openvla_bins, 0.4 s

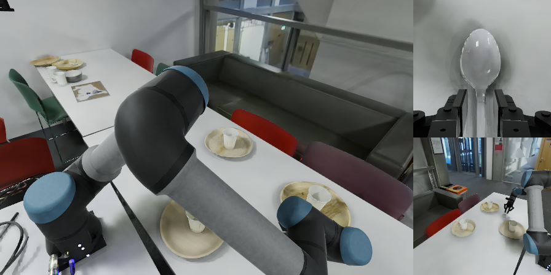R 223 333 728, -33 35 88, 85 -30 44, 22. Camera 735, 3 -80 -60

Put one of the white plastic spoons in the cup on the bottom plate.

128 128 128 128 127 127 0
